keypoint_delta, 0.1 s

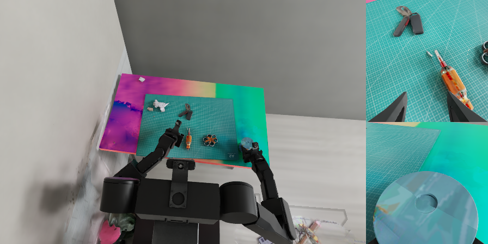R 398 1198 546, -22 40 89, 97 0 24, 45. L -1 1125 586, 34 70 63, 88 1 -48, 46. Camera 1228, 2 86 51, 100 -2 0

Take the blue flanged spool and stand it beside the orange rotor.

R502483498510494504488494499 L500500500504500498496500502
